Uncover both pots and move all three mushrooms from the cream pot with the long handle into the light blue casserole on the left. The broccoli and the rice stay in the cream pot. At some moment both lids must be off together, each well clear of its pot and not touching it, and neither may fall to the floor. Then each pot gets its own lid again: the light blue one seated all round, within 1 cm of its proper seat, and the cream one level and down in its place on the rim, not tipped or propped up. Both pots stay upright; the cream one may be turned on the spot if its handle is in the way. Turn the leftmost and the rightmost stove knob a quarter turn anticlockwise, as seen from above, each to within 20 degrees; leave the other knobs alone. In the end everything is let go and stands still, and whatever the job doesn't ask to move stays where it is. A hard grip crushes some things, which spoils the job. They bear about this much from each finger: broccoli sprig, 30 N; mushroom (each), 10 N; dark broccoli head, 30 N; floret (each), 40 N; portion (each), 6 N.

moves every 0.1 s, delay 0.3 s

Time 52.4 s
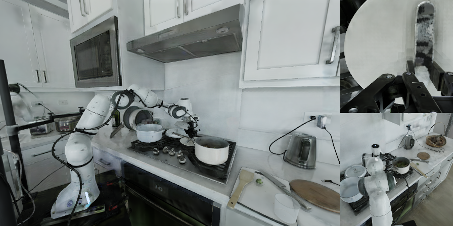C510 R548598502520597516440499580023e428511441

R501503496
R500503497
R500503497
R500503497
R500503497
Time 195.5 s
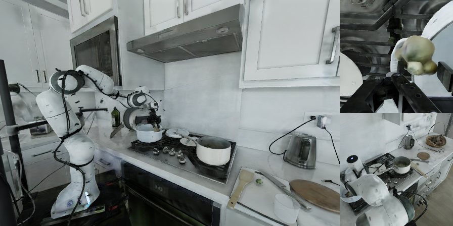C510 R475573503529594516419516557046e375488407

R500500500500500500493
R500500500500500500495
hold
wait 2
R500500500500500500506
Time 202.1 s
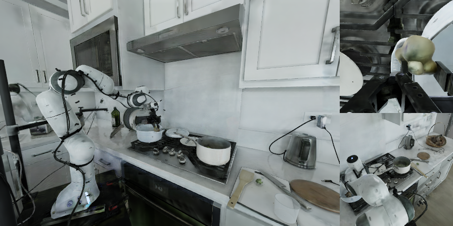C510 R475573503529594516419516557038e375488407

R500500500500500500506
R500500500500500500505
hold
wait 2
R500500500500500500493
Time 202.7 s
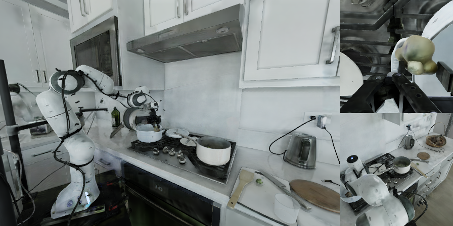C510 R475573503529594516419516557044e375488407

R500500500500500500493
R500500500500500500495
hold
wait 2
R500500500500500500506
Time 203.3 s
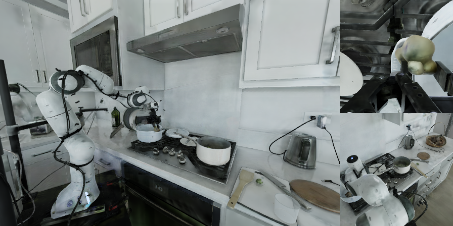C510 R475572503529594516419516557038e375488407

R500500500500500500506
hold
hold
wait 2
R500500500500500500493
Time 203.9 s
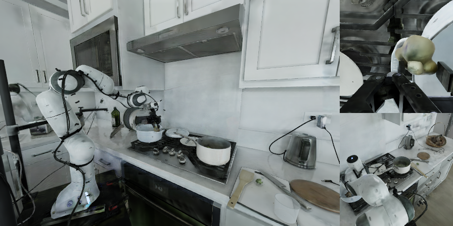C510 R475572503529594516419516557044e375488407

R500501500500500500493
R500501500500500500495
hold
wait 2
R500500500500500500506
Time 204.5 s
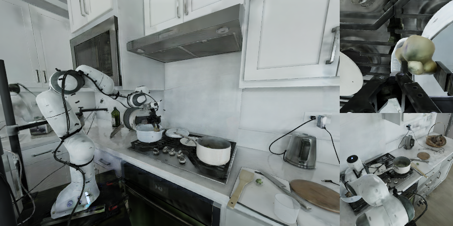C510 R475572503529594516419516557038e375488407

R500500500500500500506
R500500500500500500505
hold
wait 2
R500500500500500500493
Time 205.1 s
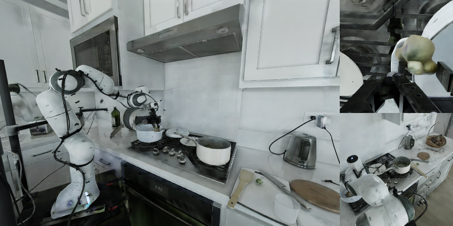C510 R475573503529594516419516557044e375488407

R500500500500500500493
R500500500500500500495
hold
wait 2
R500493500502500498500
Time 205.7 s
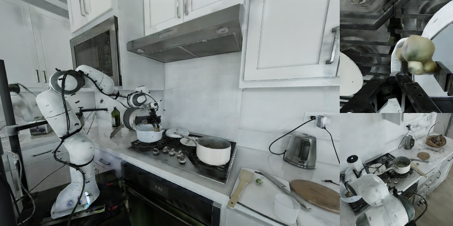C510 R475573503529594516419516557038e375488407

R500485501504499497500
R498479502506499496500
R495474501507498496500
R479481512511496500500
R463489523514493504500
R455505532515492506500
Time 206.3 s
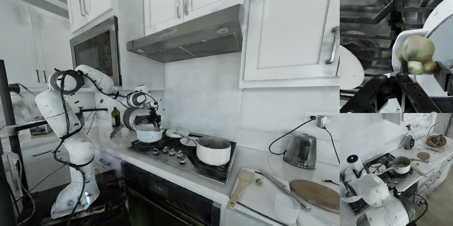C510 R476569505532593519419516557037e374488406

R453518534514491506500
R466535527507493504500
R478548519501496501500
R490556514497498499500
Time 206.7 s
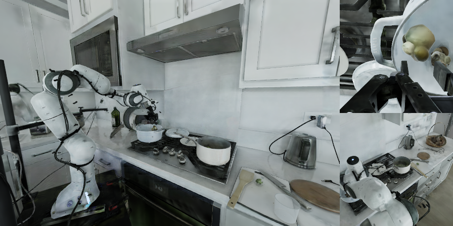C510 R468567512529590532416508554037e372488403

R496561515494499498500
R502553515495500499500
R507543515
R508525511
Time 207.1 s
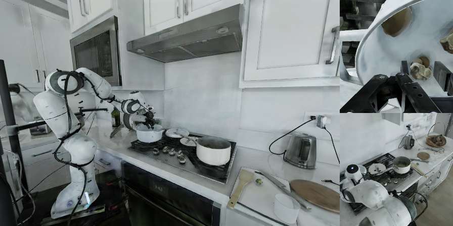C510 R460583518527590534413507549037e375488407

R507511507
R505501505
R504496505
R502496503
